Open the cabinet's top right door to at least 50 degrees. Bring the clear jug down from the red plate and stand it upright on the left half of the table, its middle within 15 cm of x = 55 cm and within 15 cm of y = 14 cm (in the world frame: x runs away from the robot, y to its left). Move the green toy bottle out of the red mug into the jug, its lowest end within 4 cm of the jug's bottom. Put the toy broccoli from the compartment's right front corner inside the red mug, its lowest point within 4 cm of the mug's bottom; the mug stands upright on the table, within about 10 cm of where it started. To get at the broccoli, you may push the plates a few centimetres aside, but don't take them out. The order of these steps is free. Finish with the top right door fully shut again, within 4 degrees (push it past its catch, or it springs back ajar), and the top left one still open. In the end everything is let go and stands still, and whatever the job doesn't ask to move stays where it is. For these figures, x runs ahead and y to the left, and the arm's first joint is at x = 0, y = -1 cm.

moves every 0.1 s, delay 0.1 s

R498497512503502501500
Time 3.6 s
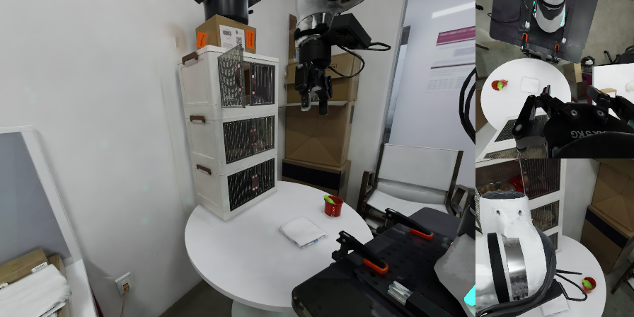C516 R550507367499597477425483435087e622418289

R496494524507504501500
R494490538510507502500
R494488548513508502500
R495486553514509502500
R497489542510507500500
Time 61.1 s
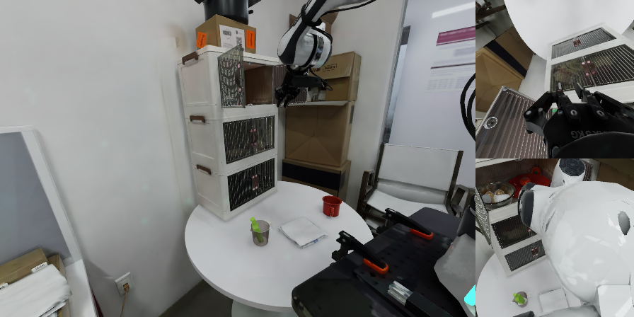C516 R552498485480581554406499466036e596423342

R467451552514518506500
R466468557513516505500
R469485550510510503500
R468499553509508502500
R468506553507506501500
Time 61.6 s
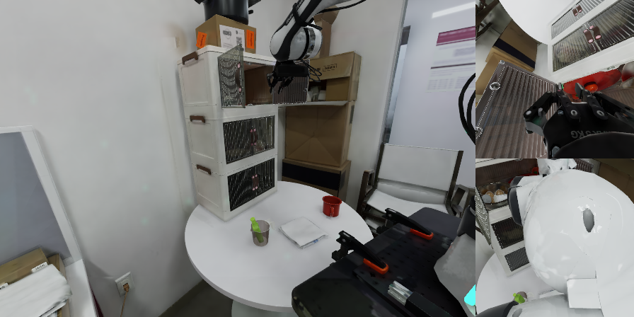C516 R547486497487575565401494487036e590426345

R469505548507505500500
R469504545506504500500
R469503539506503499500
R470502534506502499500
R473500526505501499500
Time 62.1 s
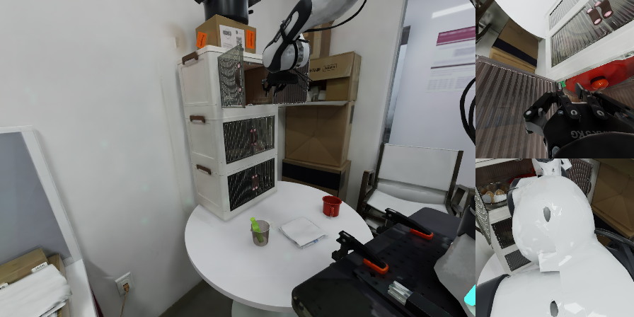C516 R543489509491572568400492495036e584433354

R474499523504500499500
R476499520504500499500
R476499520503500499500
R477499517503500499500
R476500517503499499500
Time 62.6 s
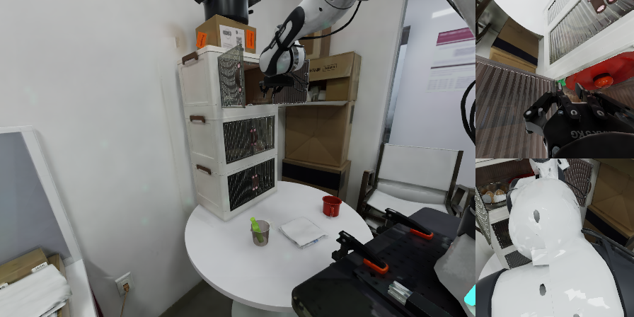C516 R541490513493572569400492498036e581437358

R475501517504499499500
R476501516504499499500
R476501515504499499500
R476500514503499499500
R476499512503498499500
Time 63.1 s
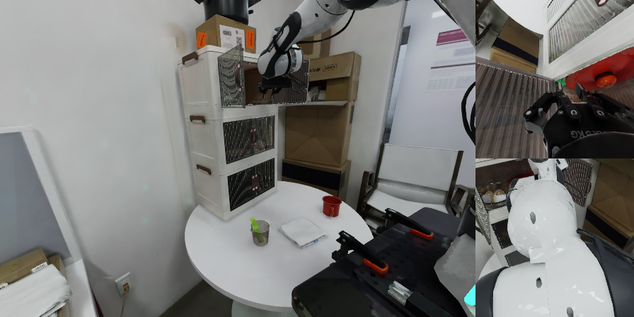C516 R541491515494571570400492500036e580439359

R477499511503498499500
R478498509503498499500
R478499509503498499500
R478499508503497499500
R478499508503497499500
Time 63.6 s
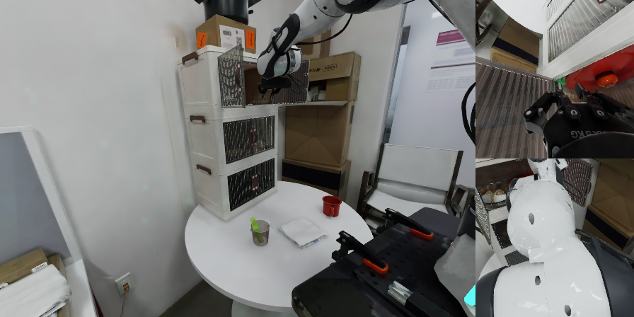C516 R540491516494571570400492500036e579440360

R480499507503498499500
R485498506503498499500
R491496505
R497496503
R502496502
